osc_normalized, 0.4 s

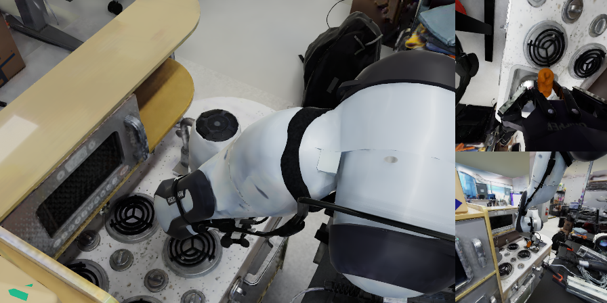R 614 -35 89, 17 -11 -98, 93 34 12, 39. Camera 275 432 983, 33 -54 -78, -85 -52 0

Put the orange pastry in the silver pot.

[-0.015, -0.257, -0.077, -0.034, -0.012, 0.089, 1.00]
